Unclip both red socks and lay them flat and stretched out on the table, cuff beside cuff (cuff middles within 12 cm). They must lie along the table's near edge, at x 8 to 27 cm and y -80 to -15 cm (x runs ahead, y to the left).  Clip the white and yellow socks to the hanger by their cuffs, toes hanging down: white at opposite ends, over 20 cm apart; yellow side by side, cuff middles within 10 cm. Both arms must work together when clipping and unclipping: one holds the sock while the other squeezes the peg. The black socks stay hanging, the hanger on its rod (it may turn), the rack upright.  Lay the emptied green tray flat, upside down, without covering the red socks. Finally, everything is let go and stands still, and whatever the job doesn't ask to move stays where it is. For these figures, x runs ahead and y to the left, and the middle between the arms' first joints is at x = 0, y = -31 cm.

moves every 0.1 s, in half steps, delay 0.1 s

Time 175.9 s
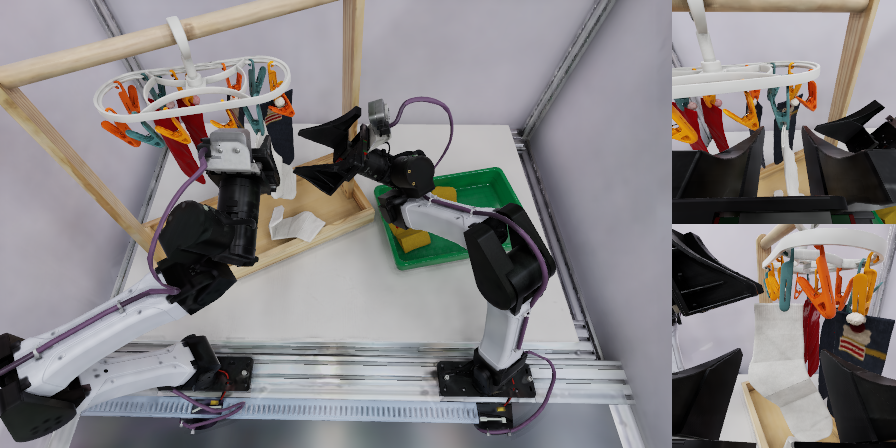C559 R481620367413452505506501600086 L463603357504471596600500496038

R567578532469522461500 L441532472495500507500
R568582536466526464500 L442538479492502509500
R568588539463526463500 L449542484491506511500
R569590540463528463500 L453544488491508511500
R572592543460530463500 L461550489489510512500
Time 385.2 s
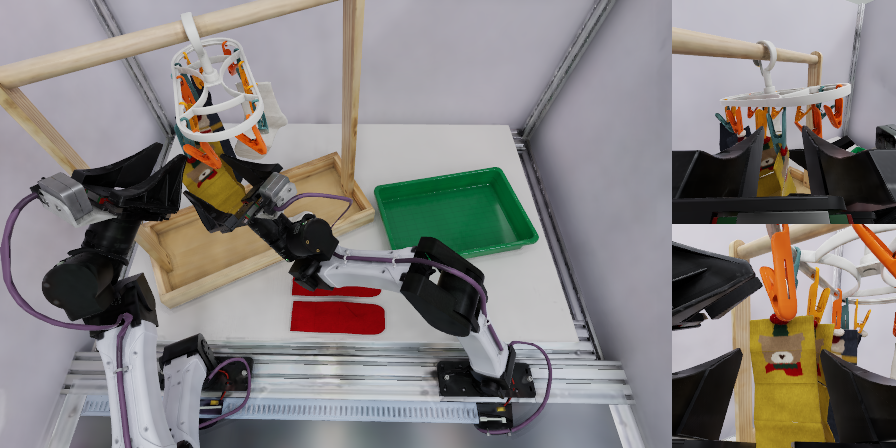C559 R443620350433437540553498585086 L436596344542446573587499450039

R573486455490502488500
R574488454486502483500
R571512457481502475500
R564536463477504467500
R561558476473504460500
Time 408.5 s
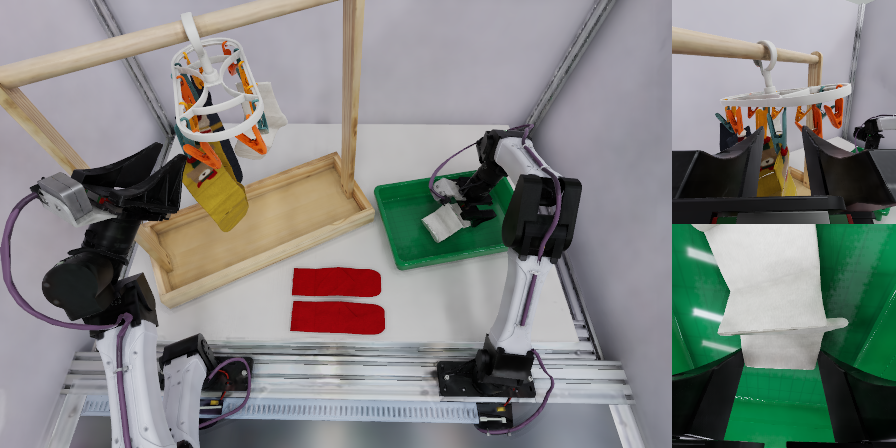C559 R585712387472595488472503596078 L436596344542446573587499450039

R498498504
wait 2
R514498507503502497500
R527498513503504495500
R527498513503504495500
R533500514502504493500
R533506508499502493500
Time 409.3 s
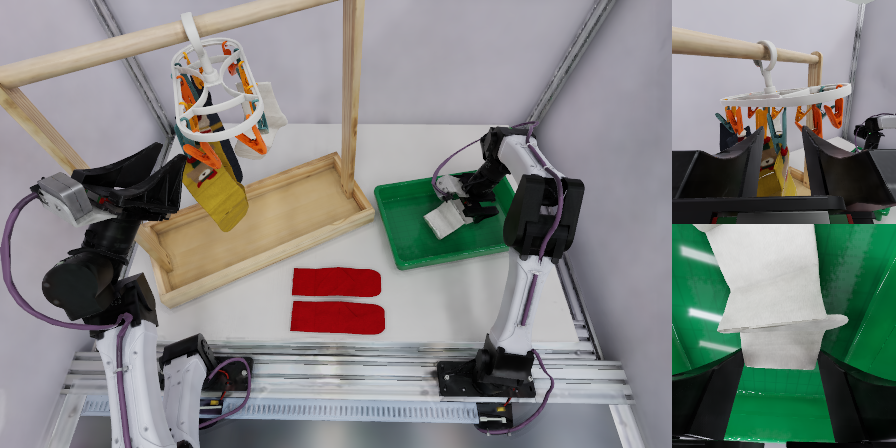C559 R587711389472596492474501596078 L436596344542446573587499450039

R534508505498502491500
R528508502498500491500
R526508499496500493500
R524506500496500493500
R524506503498500491500
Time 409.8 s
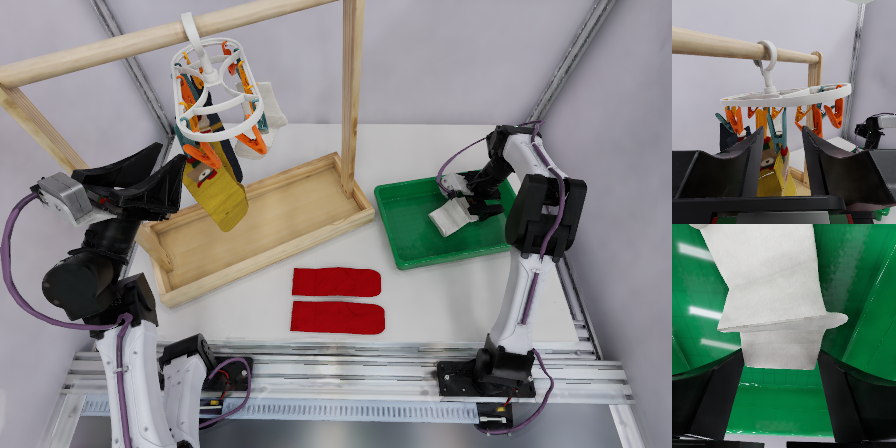C559 R591711391474596493476500597078 L436596344542446573587499450039

R527506500498500491500
R527506500498500491500
R521504500498500494500
R517506498
R512506495
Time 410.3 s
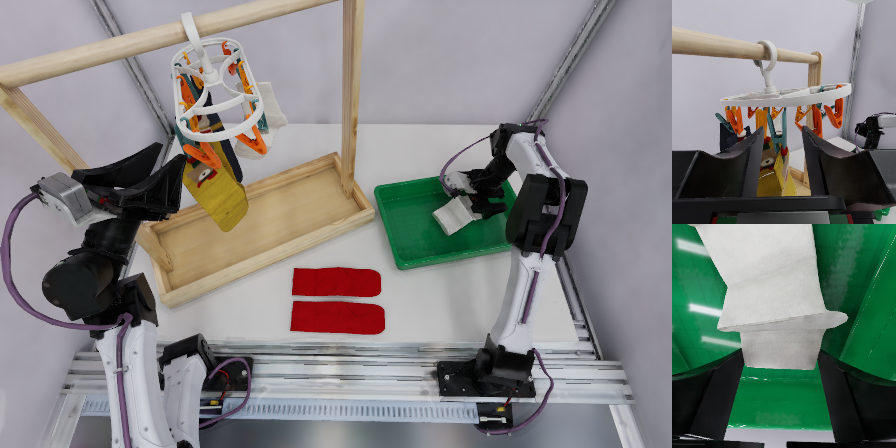C559 R594711392476597494477500597078 L436596344542446573587499450039

R509506495
R509506495
R507506496
R506504498
R504502499
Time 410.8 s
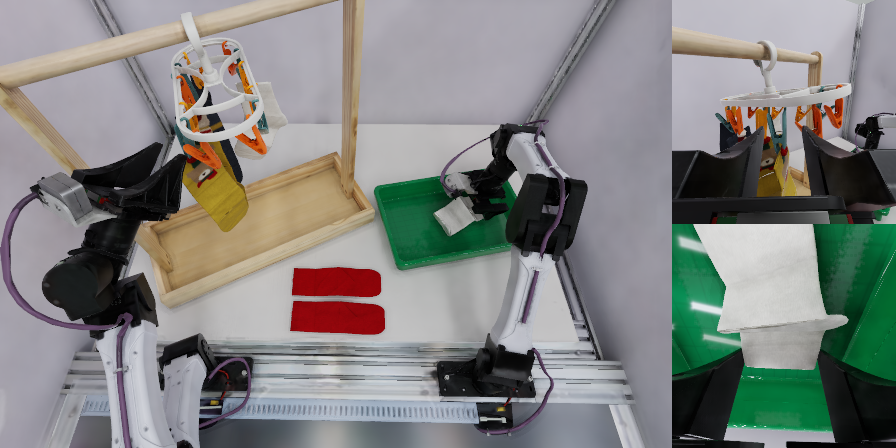C559 R595712392477597492476502597078 L436596344542446573587499450039

hold
hold
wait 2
R498500501498506513500
R497500500497512524500
R494500500495518536500
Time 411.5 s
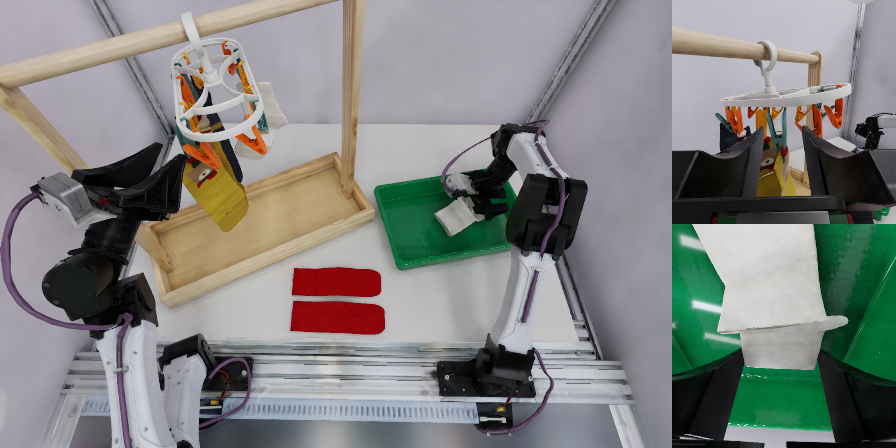C559 R596712393476597492477502597078 L436596344542446573587499450039

R488500495494520545500
R479498494494520551500
R471496494493520553500
R466494495494514542514
R466492495497508530509
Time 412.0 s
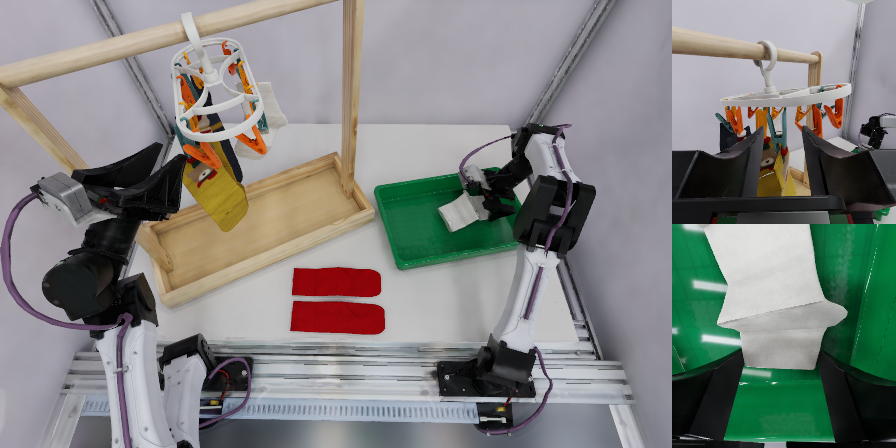C559 R599713392454589494490502599079 L436596344542446573587499450039

R466490495499504520507
R472490498500502516500
R476490500501502513500
R477492498501500510500
R482474500502500496500
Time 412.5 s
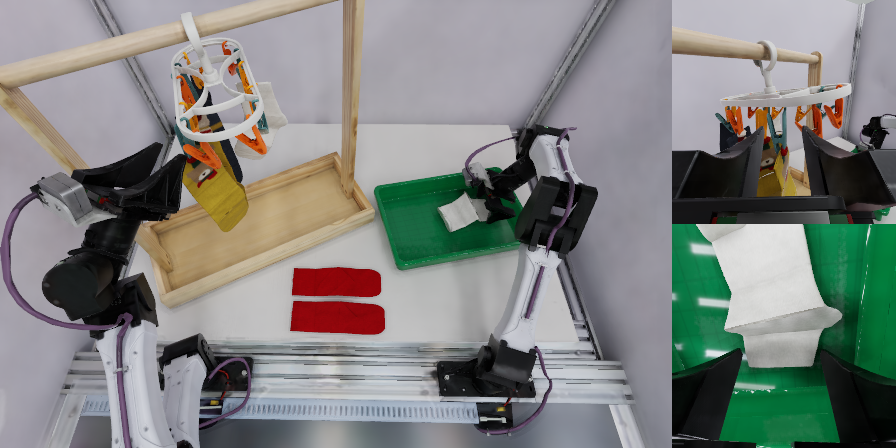C559 R597712392449586494492502600086 L436596344542446573587499450039

R490456501503500482500
R492444499507502468500
R497432500510504457500
R507432502515506453500
R518440511520508453500
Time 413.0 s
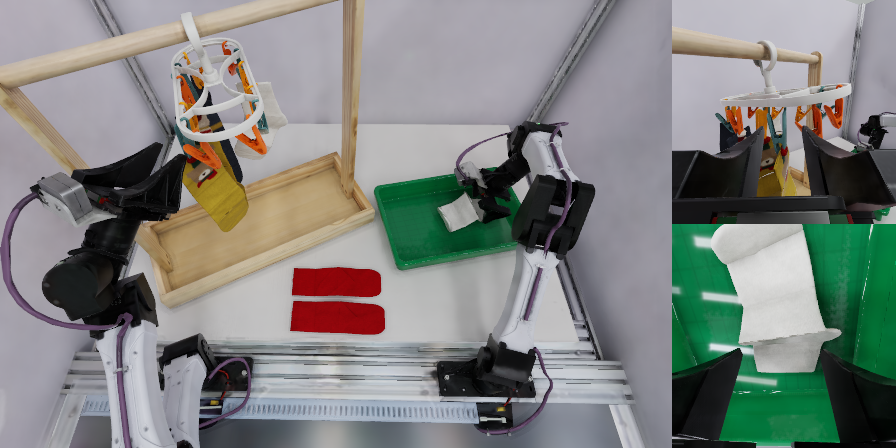C559 R593707390458590493490503599086 L436596344542446573587499450039

R523456512520510456500
R526468512519510457500
R523464514523512451500
R520456517528512447500
R519446518532512443500
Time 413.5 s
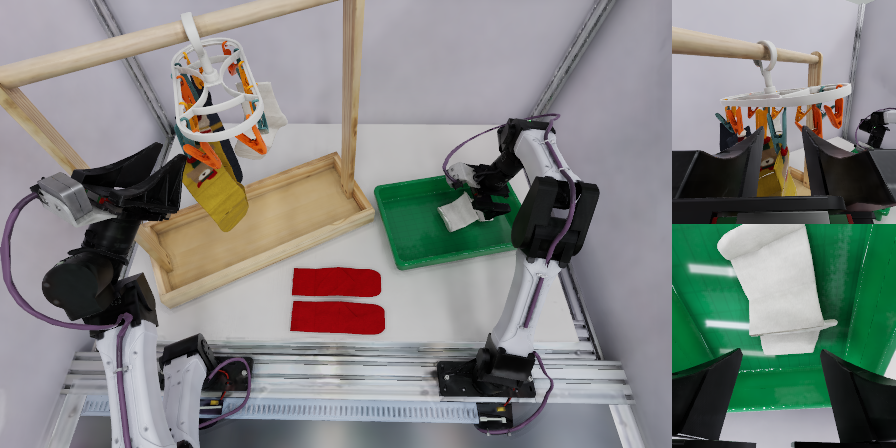C559 R593703389475597498493500600086 L436596344542446573587499450039

R522438526537514439500
R526448527530544455500
R529460525522572473500
R529472525518612490500
R527476525516640500500
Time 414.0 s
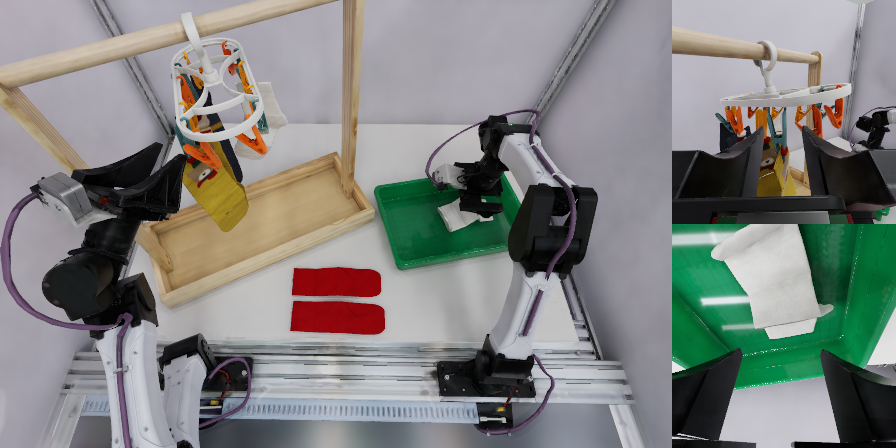C559 R592698388497600508508493599086 L436596344542446573587499450039

R521484521512638505500
R516498510507626508500
R518504500504612507500
R518500500502606506500
R518496506505602503500
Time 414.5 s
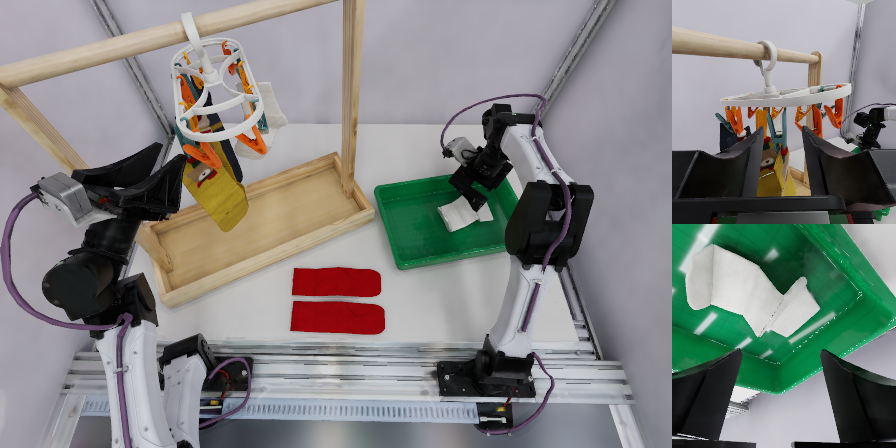C559 R593696390498599512574494567086 L436596344542446573587499450039

R518496511507600505500
R515498511507598505500
R516498512507598505500
R517498514507598505500
R516498515507598505500
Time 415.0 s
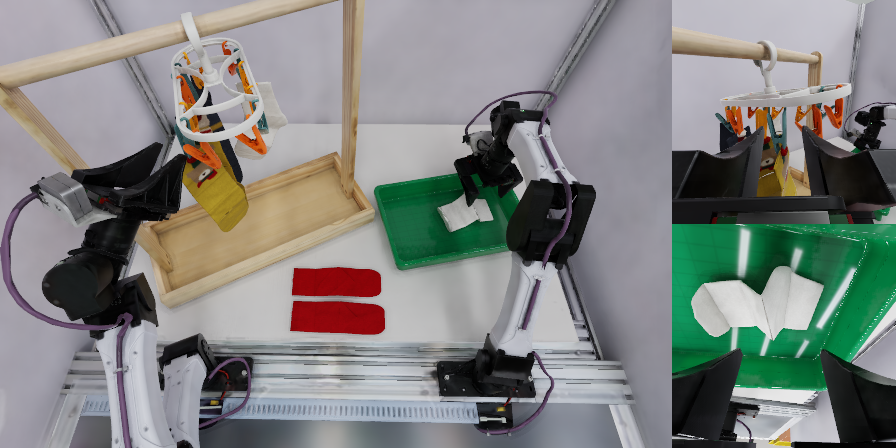C559 R594695389498599512598500520086 L436596344542446573587499450039

R516498515507596505500
R514500517507596505500
R514500519507596505500
R514500519507596505500
R514500519507596505500
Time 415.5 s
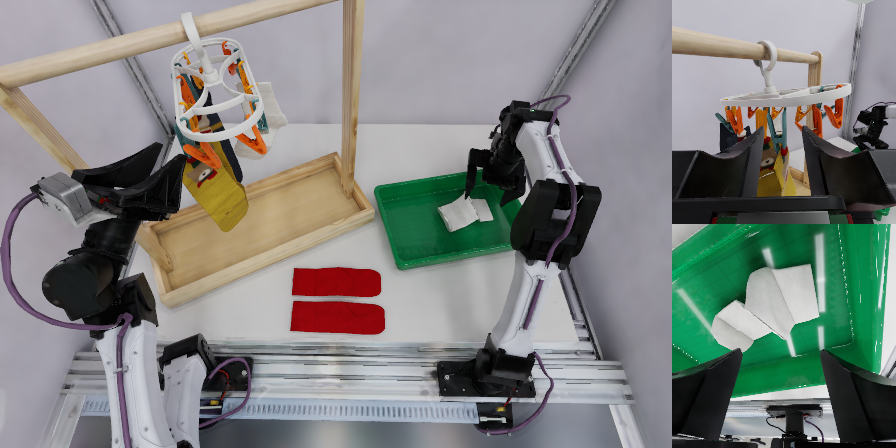C559 R594695389498599512594506468086 L436596344542446573587499450039

R514500519508598506500
R514502517507574502500
R513502515507548499500
R513496518510528494500
R514494519509516492500
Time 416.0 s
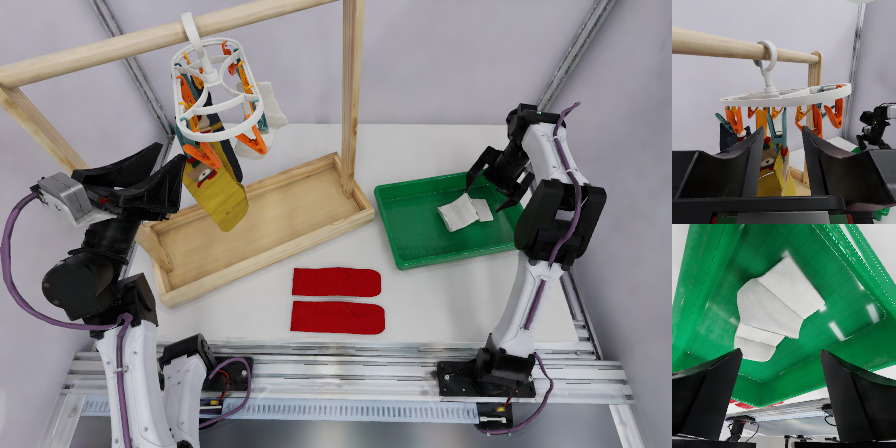C559 R594696389498599511576509435086 L436596344542446573587499450039

R516494518511512491500
R516492518511508491500
R516494515511506491500
R515492511509504492500
R514488507506502492500
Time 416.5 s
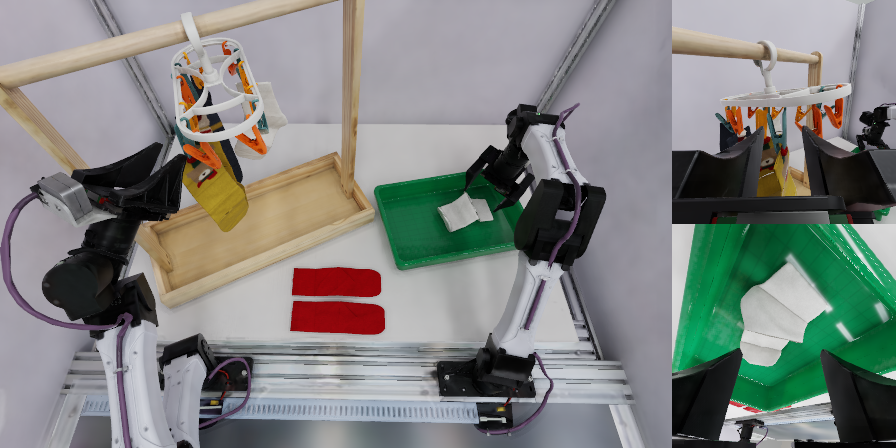C559 R594698390499599513573509432086 L436596344542446573587499450039

R510484505506502495500
R507486502
R504492502
hold
R500504497
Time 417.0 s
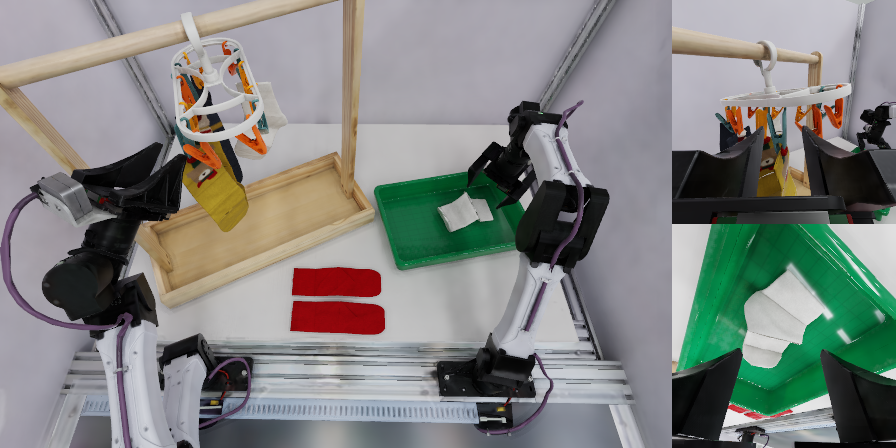C559 R595695391502599517572510432086 L436596344542446573587499450039

R500506497
R497506497
R497506497
R499506498
R497504497
R497504497
R499504498
R499504498
R499504498
R499504498
R499504498
R499504498499544508500
R499504498500590516500
R499504498501614520500
R501498502504620520500
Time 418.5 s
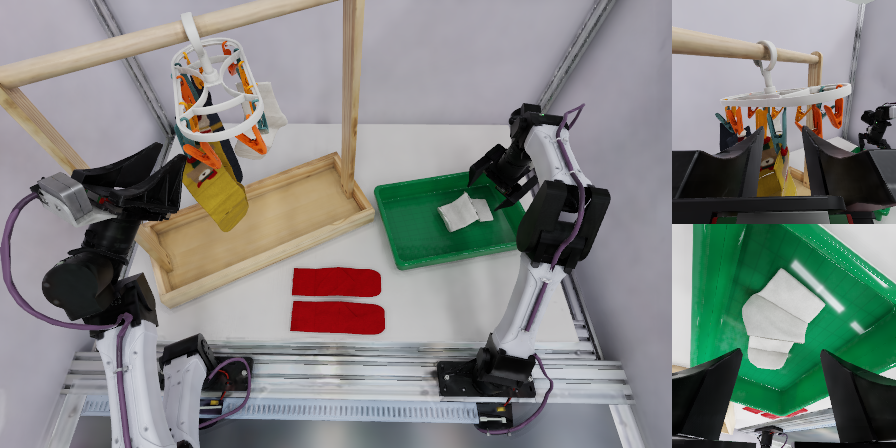C559 R595698389502599512551509414086 L436596344542446573587499450039

R501482513513590497500
R499472520514558477500
R500472521511534458500
R497480518506522449500
R501486513502516445500
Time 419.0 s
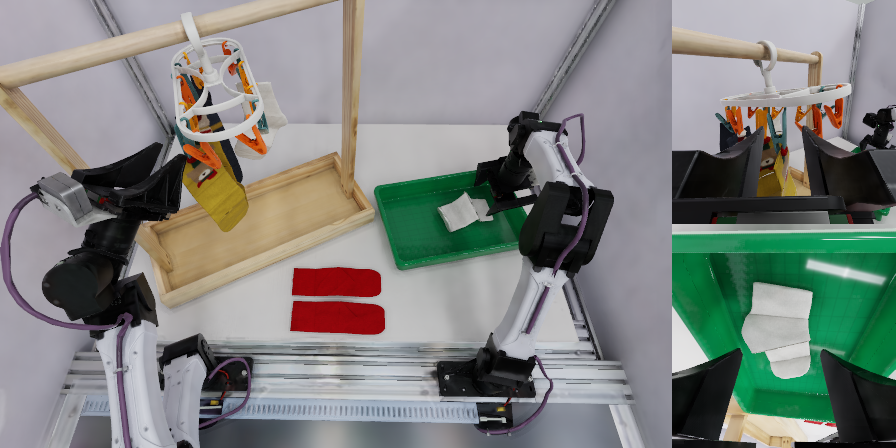C559 R596698389513599510517508402086 L436596344542446573587499450039

R508488509501514443500
R517488504500514442500
R520490501499514440500
R518494500496514440500
R517498501493514440500
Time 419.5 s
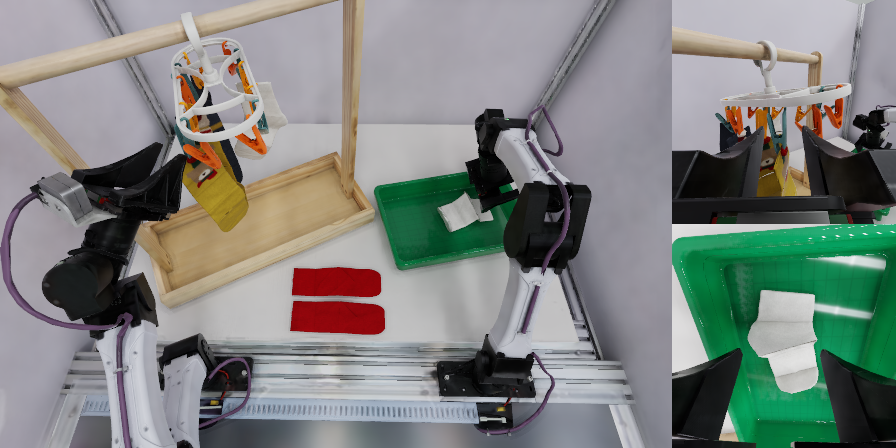C559 R594696391544589509513503401086 L436596344542446573587499450039

R517502501495512454500
R518500500497508469500
R520494496497506479500
R517492498500504484500
R513494499499502487500
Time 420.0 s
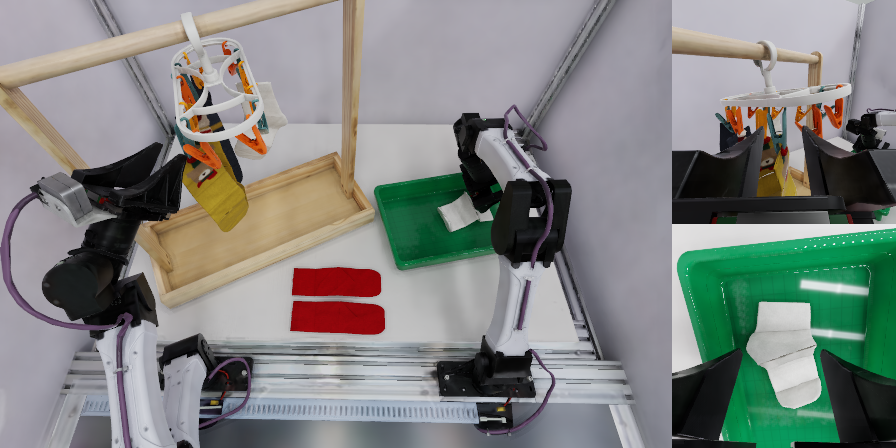C559 R595697391557582505509499400086 L436596344542446573587499450039

R511496501499502490500
R508498501499502490500
R504500502499500493500
hold
hold
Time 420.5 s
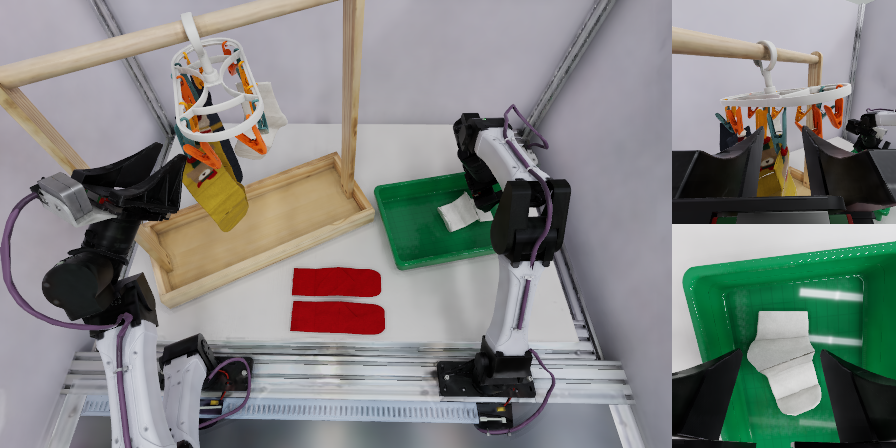C559 R597696391562579504508499400086 L436596344542446573587499450039

R494500500
R494500500
R496500501
R497500500
hold
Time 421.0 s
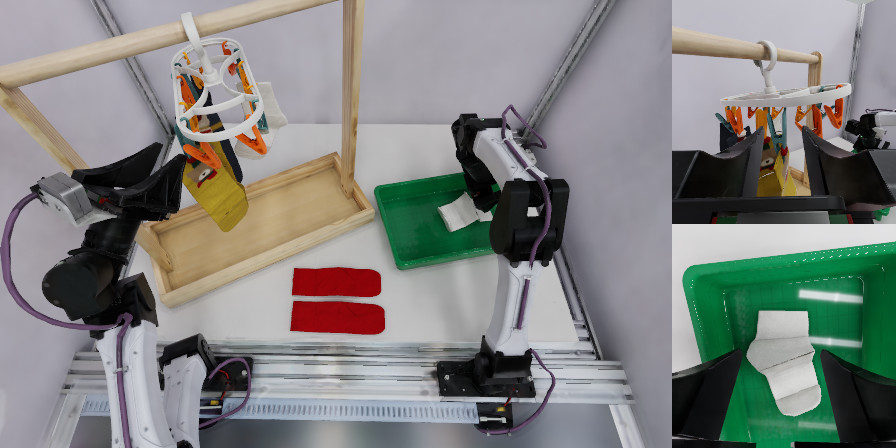C559 R596696391562578504509499400086 L436596344542446573587499450039

hold
R509512498
R519524497
R529536496
R534542494
R531530497
R528526502
R521522503
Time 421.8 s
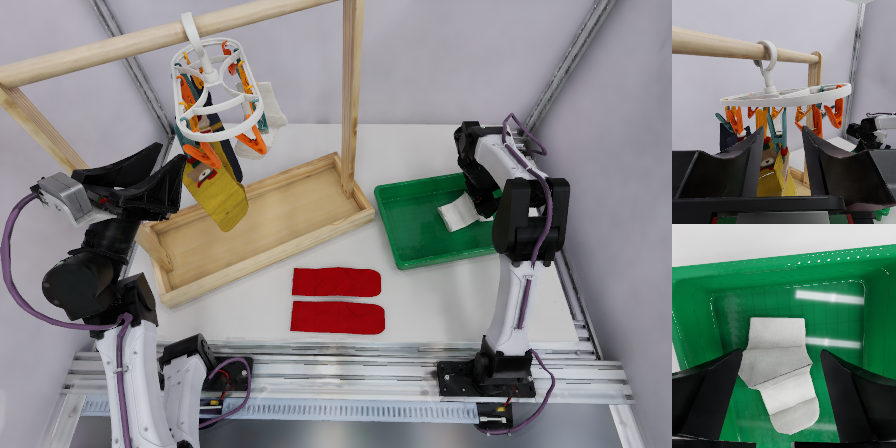C559 R599702390562578503509497400086 L436596344542446573587499450039

R517524501
R516520500
R514518498
R513520499
R512524495
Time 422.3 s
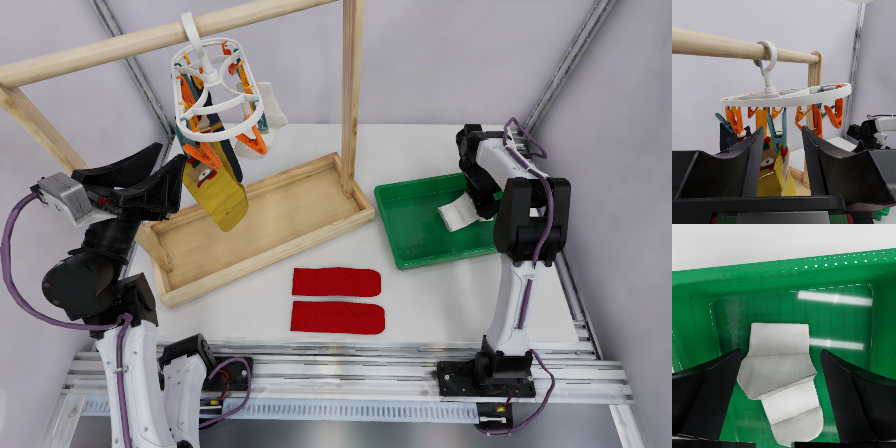C559 R600705390562578504509498400086 L436596344542446573587499450039

R512526495
R512524495
R510518496
R512516495
R510516494
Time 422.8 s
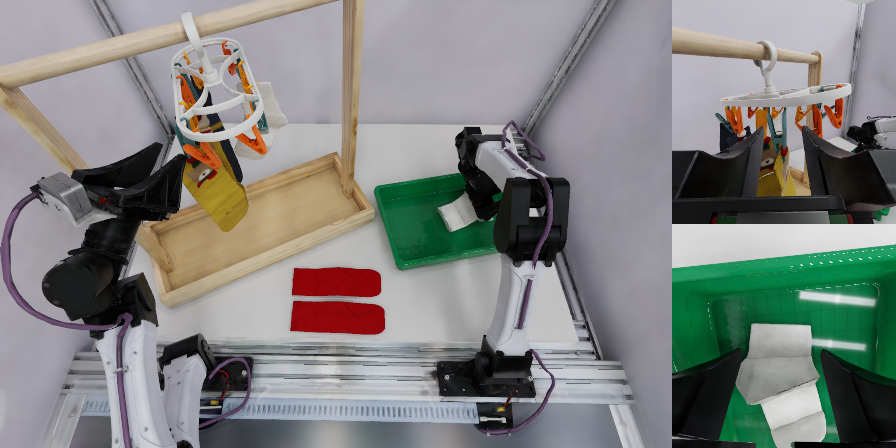C559 R600706391562578505509499400086 L436596344542446573587499450039

R512516492
R511516491
R509512492
R506506498
hold
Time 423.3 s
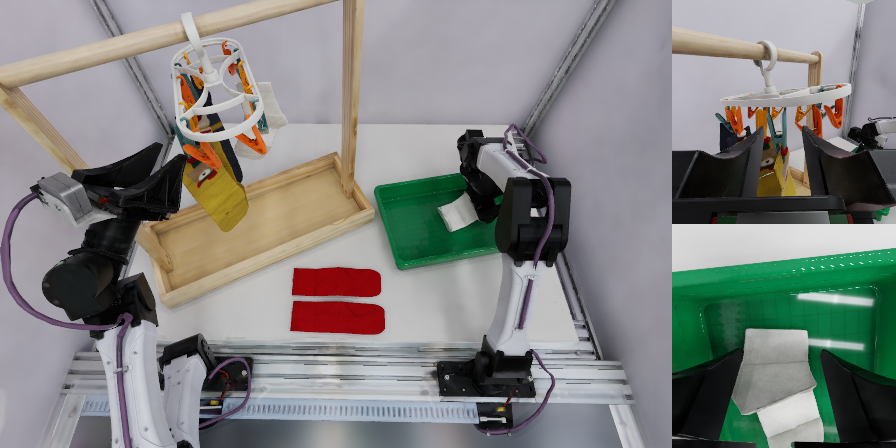C559 R602708390562578504509498400086 L436596344542446573587499450039

hold
R496502501
R496502498
R496502498
R496500498
hold
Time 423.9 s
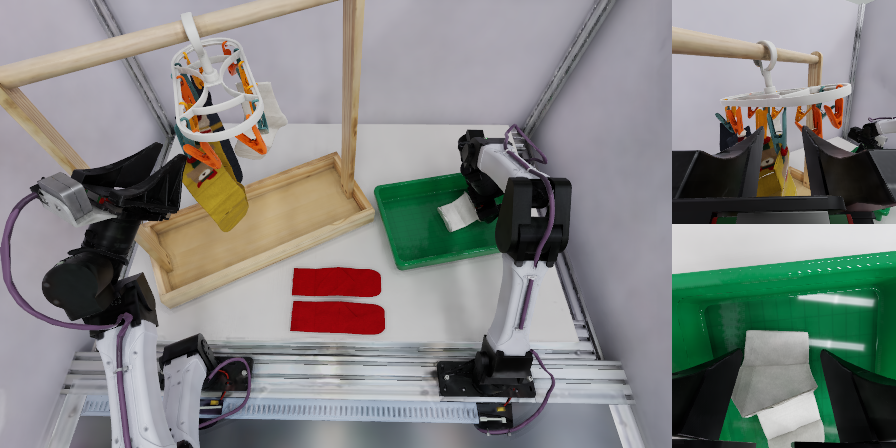C559 R602708390562578504509498400086 L436596344542446573587499450039

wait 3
R498502504498504507500
R498504510496506514500
R499504511496506511500
R502500509498506510500
R503502500498504504500
